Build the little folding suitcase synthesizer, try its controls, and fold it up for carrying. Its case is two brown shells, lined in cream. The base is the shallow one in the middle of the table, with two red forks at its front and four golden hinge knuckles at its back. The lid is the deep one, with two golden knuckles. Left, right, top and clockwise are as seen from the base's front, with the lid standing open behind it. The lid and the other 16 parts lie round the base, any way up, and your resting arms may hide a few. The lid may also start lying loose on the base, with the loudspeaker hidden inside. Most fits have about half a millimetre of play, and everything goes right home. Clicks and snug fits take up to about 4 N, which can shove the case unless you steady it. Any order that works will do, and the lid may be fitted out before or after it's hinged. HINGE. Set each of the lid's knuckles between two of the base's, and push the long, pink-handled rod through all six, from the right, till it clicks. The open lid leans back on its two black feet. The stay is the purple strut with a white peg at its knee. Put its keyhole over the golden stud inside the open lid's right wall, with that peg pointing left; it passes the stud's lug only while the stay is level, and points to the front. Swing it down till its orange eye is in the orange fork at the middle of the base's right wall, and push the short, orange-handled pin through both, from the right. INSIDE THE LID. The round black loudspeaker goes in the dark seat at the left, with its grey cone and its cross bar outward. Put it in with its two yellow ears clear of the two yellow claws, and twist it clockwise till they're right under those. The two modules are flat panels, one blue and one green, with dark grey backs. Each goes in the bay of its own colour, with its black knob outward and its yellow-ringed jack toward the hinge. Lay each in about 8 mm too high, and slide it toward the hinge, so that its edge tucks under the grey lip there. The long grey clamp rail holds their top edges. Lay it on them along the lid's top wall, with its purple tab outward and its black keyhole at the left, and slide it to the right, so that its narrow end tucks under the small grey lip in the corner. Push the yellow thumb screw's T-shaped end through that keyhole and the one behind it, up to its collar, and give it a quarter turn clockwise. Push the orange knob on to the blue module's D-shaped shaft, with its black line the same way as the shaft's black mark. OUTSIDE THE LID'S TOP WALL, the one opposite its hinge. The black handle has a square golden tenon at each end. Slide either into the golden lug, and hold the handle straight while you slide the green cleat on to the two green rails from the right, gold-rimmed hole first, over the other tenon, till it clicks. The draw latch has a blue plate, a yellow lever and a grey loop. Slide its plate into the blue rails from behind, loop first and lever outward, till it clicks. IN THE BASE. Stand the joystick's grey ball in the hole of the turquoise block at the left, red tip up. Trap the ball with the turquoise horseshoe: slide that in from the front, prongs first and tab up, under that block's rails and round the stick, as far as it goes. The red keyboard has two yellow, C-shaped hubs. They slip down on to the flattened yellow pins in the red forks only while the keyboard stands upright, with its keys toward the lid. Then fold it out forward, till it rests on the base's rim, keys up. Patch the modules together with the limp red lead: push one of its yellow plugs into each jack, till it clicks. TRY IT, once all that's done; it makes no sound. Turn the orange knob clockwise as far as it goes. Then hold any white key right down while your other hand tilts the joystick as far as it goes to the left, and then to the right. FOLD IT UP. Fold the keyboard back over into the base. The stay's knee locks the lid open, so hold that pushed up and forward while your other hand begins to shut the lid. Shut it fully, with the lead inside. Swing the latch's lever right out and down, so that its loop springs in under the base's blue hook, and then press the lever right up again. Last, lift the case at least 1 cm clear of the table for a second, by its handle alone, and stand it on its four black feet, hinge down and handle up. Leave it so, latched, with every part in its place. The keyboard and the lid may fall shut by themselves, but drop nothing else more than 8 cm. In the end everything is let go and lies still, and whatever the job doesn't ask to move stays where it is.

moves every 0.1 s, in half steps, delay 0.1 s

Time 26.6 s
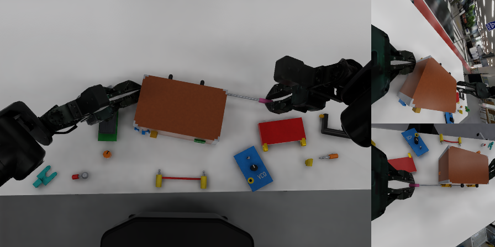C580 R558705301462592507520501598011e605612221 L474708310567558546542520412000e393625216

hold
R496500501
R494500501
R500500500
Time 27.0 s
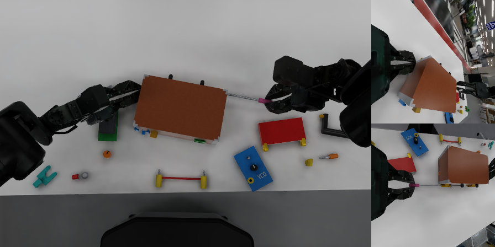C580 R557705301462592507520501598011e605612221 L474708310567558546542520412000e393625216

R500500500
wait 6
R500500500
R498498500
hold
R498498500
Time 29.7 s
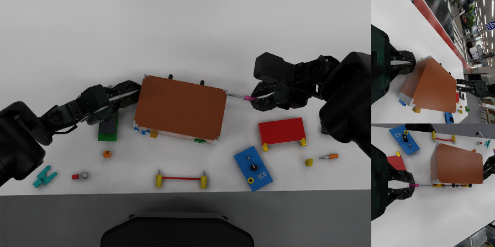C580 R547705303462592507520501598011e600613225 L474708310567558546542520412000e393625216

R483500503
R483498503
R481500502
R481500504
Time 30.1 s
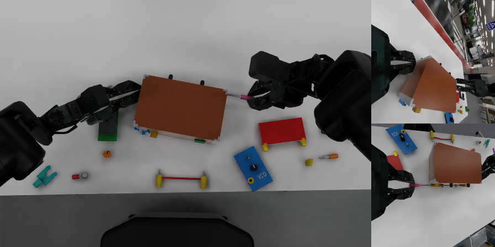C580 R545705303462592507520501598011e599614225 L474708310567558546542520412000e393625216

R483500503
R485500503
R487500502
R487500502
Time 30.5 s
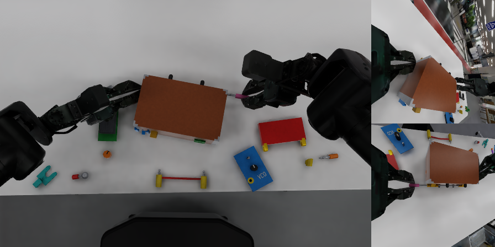C580 R542705304462592507520501598011e597614227 L474708310567558546542520412000e393625216

R485500503
R485500503
R487500502
R485500503
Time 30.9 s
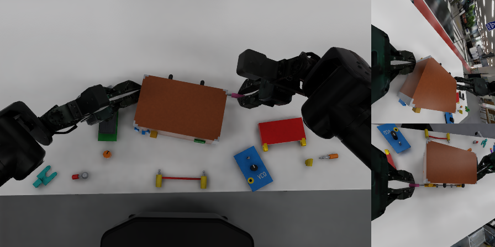C580 R539705304462592507520501598011e596614228 L474708310567558546542520412000e393625216

R485500503
R485500503
R487500502
R487500502
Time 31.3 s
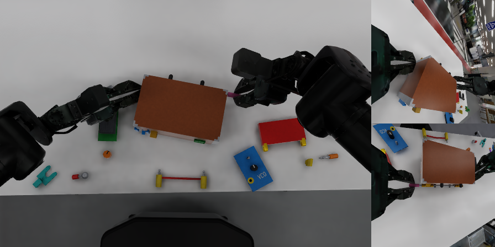C580 R537705305462592507520501598011e594615229 L474708310567558546542520412000e393625216

R487500504
R485500503
R489500502
hold
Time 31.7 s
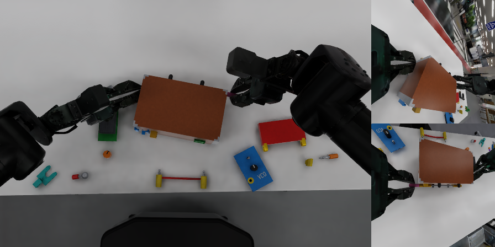C580 R535705305462592507520501598011e593615229 L474708310567558546542520412000e392625216

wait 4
R498500500 L471494502
R500500500 L440490504
L437492508
L442480497500492502500
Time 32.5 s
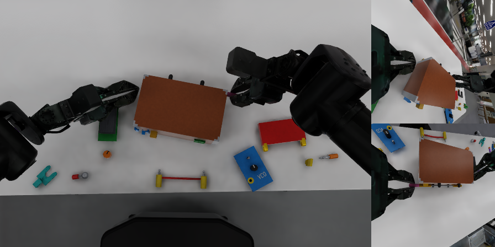C580 R535705305462592507520501598011e593615230 L467706310568558545542520411000e389623214

L451462478498490502500
L454464477498492502500
L480458469498492502514
L496452460498488502508
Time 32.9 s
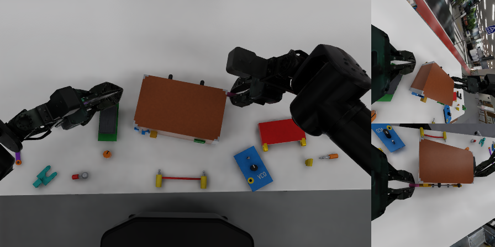C580 R534705305462592507520501598011e593615230 L461700306566558547546518413001e382618209

L507446456498488500506
L507448454496484499505
L510452451494482499505
L514454450494482499500
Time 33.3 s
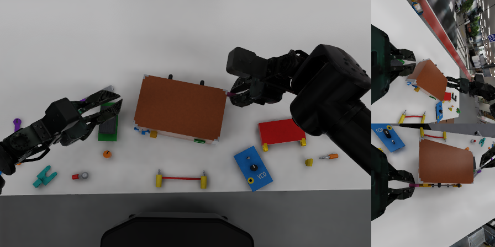C580 R534705305462592507520501598011e593615230 L463689297561559553556515418008e376611203

L516462448494476501507
L519468443492472500506
L517480456494484499505
L516486460494482499508
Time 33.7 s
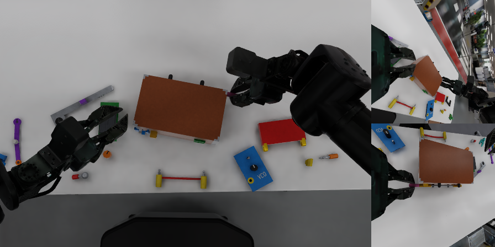C580 R534705305462592507520501598011e593615230 L468681287553561559569511428015e373607199

L515488456492468500507
L530486443490468498511e510530500
L534488443490470498508e516540503
L531496447488470498507
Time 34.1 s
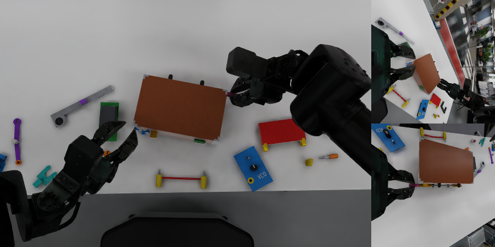C580 R534705305462592507520501598011e593615230 L471679278539564566583506445025e374610199

L532500451488470498500
L532522463491468496500
L534540472491470496500
L518538479492482498500
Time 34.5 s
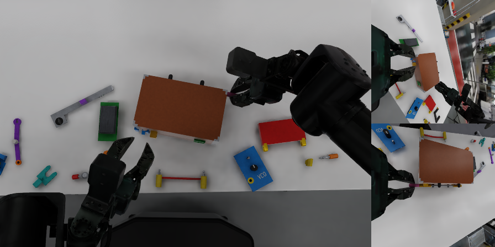C580 R534705305462592507520501598011e593615230 L479681269523569569595501468030e382622202

L509534494494490501500
L499538506496488501500
L501538504496490501500
L498534502498492502500
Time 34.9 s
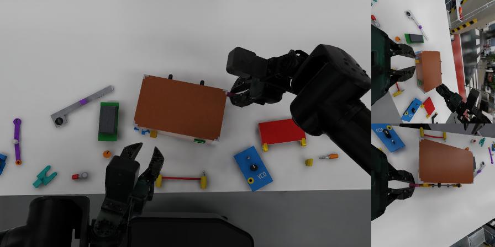C580 R534705305462592507520501598011e593615230 L481686269520570568596499474030e387629203

L497526504500494502500e514522491
L496526501498494502500
L495522503498494502500
L495520505498494502500
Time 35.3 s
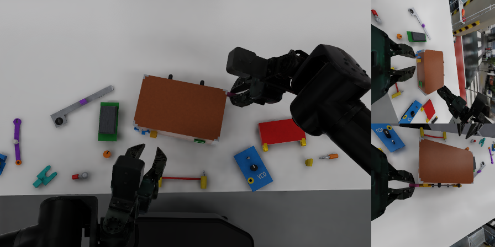C580 R534705305462592507520501598011e593615230 L482691269517571568597498478030e390633202

L497518504
L495518503500496502500
L494512501
L492508500
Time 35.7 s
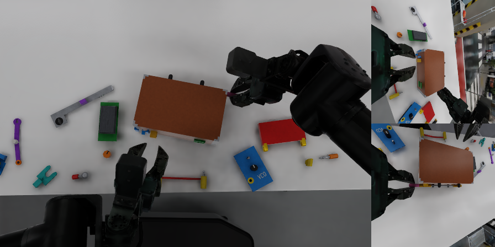C580 R534705305462592507520501598011e593615230 L482693269516571568598498479030e391635202

L494506501
L494506501
L492506500
L491506502
L494504501
L496502501
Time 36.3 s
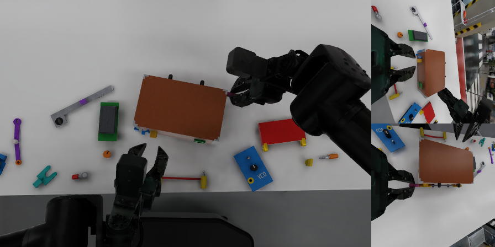C580 R534705305462592507520501598011e593615230 L482693269515571568598498480030e391635202

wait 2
L498512512
L498522520
L500522522500498502500
L504514519
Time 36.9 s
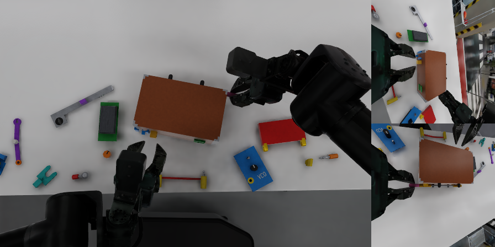C580 R534705305462592507520501598011e593615230 L481697272514572568598499481030e392635202

L505510517
L504510513
L506508511
L506508511
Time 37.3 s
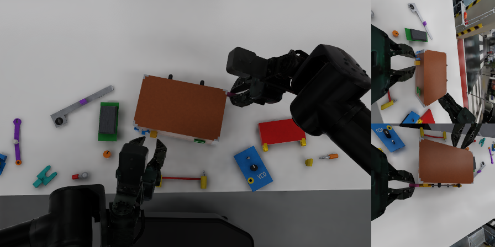C580 R534705305462592507520501598011e593615230 L481699274513572568598500481030e394636203

L506508511
L504506511
L507502507500500498479
L505498503500500498479
